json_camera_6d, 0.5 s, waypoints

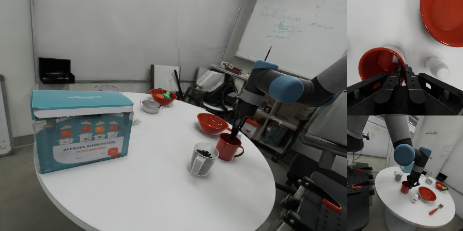R 245 82 739, -26 88 41, 52 -23 82, 5. Camera 402, 25 -88 -42
{"arm": {"position": [0.245, 0.082, 0.739], "rotation": [-0.812, -0.424, 0.402, 0.524, -0.226, 0.821], "gripper": 0.005}}

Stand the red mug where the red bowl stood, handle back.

{"arm": {"position": [0.146, 0.026, 0.712], "rotation": [-0.482, -0.485, 0.730, 0.836, -0.003, 0.549], "gripper": 0.000}}
